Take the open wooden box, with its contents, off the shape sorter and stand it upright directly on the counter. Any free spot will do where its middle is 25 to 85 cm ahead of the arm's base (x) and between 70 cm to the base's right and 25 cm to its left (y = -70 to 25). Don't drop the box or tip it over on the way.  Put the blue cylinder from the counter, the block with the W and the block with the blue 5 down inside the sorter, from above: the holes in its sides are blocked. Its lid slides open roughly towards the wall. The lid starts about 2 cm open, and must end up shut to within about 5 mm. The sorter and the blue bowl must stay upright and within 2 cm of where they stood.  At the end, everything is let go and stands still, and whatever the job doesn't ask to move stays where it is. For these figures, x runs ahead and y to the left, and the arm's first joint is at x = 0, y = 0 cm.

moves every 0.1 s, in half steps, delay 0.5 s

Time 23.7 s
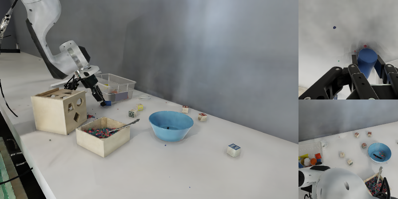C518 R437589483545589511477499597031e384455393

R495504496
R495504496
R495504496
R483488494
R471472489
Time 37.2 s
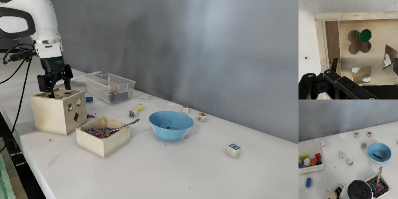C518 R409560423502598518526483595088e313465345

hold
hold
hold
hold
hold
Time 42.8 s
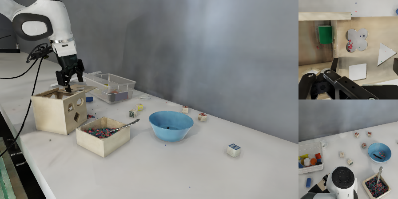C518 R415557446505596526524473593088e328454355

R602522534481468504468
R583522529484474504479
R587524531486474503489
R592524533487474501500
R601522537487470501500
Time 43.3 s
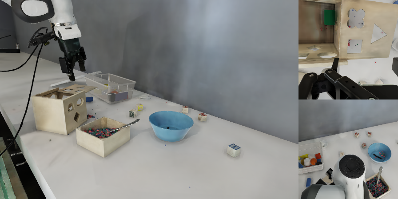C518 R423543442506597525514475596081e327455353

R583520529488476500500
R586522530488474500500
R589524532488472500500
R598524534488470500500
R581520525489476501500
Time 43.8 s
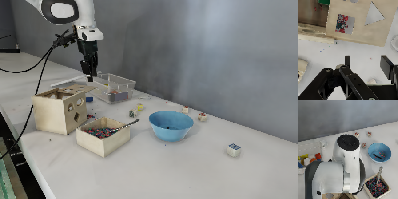C518 R436546449502598519501481598054e344449365

R582524527489474501500
R586524530488472502500
R592522533485470502500
R577518523488476502500
R581522525488474502500
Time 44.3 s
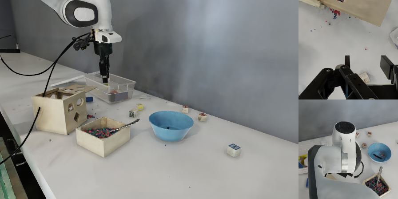C518 R449549456501599514488486598054e358448375

R585524528488472502500
R593524530486470503500
R577520523488476502500
R578532525489476504500
R580540524488474502500
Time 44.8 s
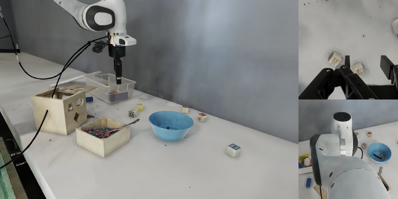C518 R462552463501599510477490597054e372450385

R581546525488472502500
R564538516490478503500
R553544512493482504500
R542544506493484504500
R537544500492486502500
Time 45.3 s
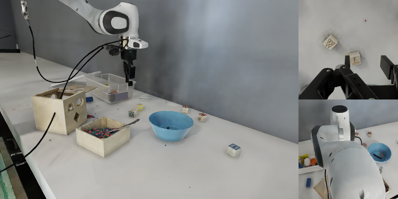C518 R474556470500600505465495594054e383456394

R534540499494486501500
R529532498497488502500
R526526497497490502500
R522522494498490501500
R521522493497490499500
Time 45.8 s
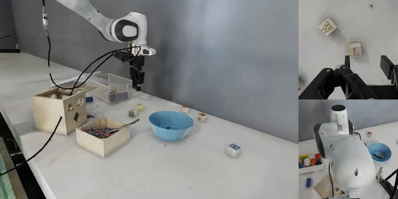C518 R482564474500600502457498590054e393462401

R518522492497492499500
R518524492497492499500
R518524492499492498500
R518518492499492498500
R517512493500492500500
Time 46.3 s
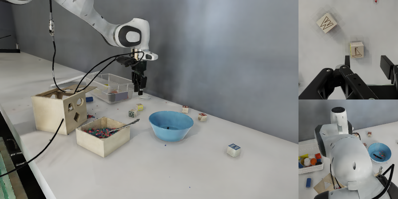C518 R484569475499600500456499590054e396465403

R516508491498492501500
R516506491498492501500
R516504491500492500500
R515504489498492501500
R513504490498494501500
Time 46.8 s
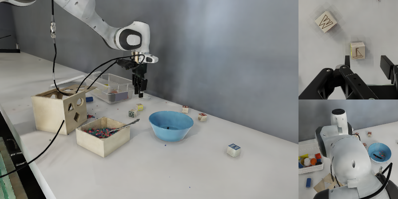C518 R485572475499600500455500589054e397466404

R509504495
hold
hold
R494498501
R495496498
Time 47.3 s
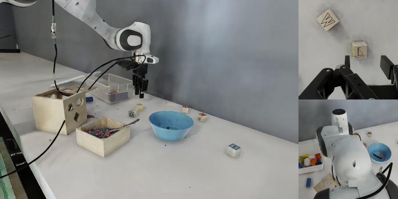C518 R486573475499600500453500588054e398467404

R496498498
R498498497
hold
hold
hold
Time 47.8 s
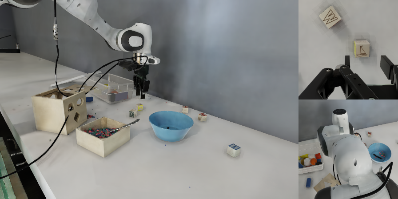C518 R487573475499600499452500588054e399468404

hold
R497520499501498497500
R497542499501494497500
R496562500502492499500
R498576501502492499500
R501570502502494499500
R503560501
R504538502
R504520502
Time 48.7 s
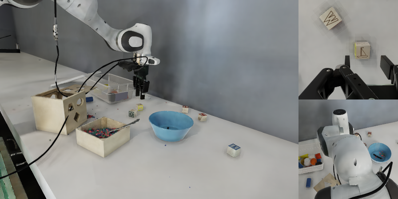C518 R486575474498600498451501587054e399468405

R503510501504498495500
R503506501504498495500
R501506502502498496460
R500506500502498496460
R497506499502498496460
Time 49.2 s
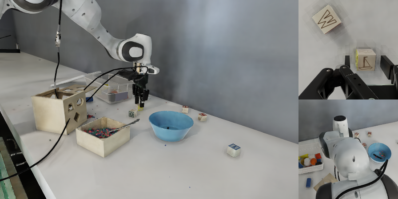C518 R486585474497600498449501586054e402471406

R496504498501500497460
R496500498502500499470
R496500498500500500471
R496500498500500500471
R496500498500500500471
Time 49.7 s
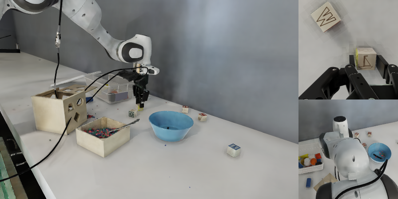C518 R487586475498600499448500586036e402472407

R496500498
R498500497
hold
hold
R500478500
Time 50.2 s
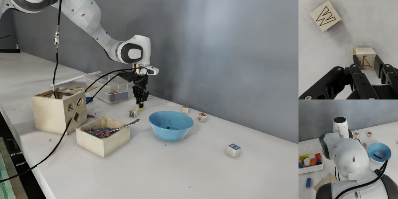C518 R487586475500600499448500586029e402471406

R500454500
R499412498
R495376496
R479354487
R465346479
R447376468
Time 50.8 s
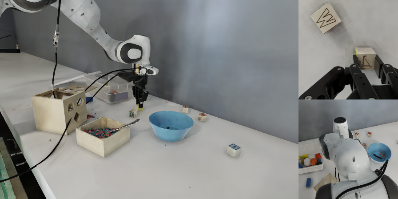C518 R486586474500600499448500586029e402471406

R431408459
R421434453500498504490
R413454448
R409462446
R407466445
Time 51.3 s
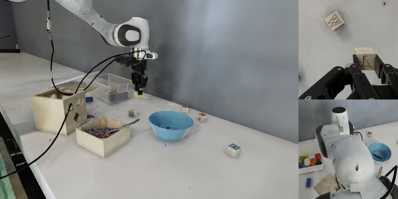C518 R484565472501600499448501585029e394463401

R429474460
R430472462
R427472461504500502490
R421470458506498503490
R439474470506498503490
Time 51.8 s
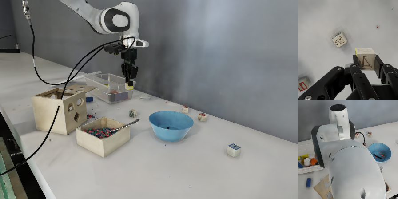C518 R472554464501600498447502585029e382455392

R436472468505500502490
R432470465505500502490
R422470459505500502490
R438472471506500503490
R433472467506500503490
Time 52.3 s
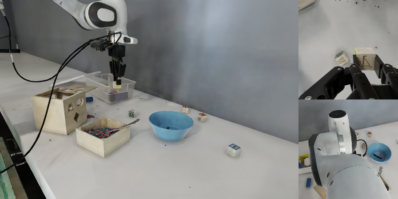C518 R460552456500600496446503584029e371450385

R427472465506500503490
R417472459505500504490
R433474471
R430474470505500502490
R424476467506500503490
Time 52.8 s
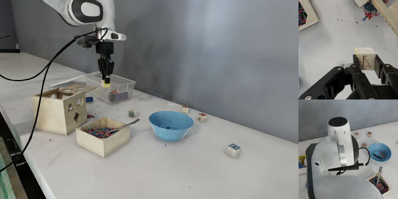C518 R448548447501600497445503584029e358448376

R414476461506498503490
R432478474506498503490
R430478473506498503490
R423480470506498503490
R416480465506498503490
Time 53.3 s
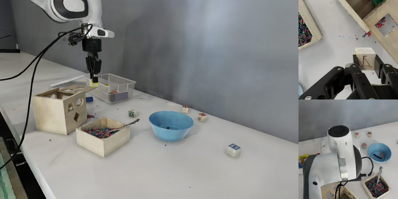C518 R437546439501600497445503583029e347448368

R433480476506500503490
R435480479506500503490
R441482481506500503490e454532443
R443486484506498503490e460532445
R447486488506500503490
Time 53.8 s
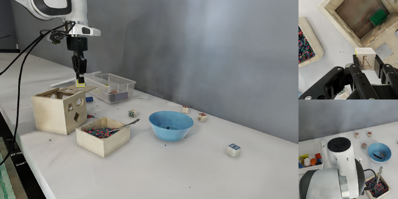C518 R425545431501600496444504583029e334451359

R456484491507500505490
R465484495507502505490
R470486501507502505490
R474490503507502505490
R475492505506502506490
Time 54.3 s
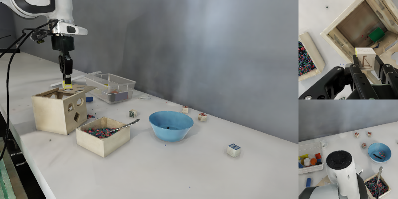C518 R415545424501600496443504582029e324457351

R474494508506502506490
R474494508506502506490
R478490510506502506490
R482486513507502505490
R486484515507502505490
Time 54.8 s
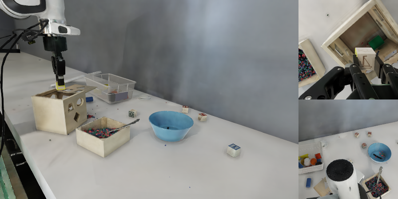C518 R411546421502600496442504582029e319461346

R487482517507502505490
R489482518506502506490
R490482519506502506490
R491484517506502506490
R495484512503502505490
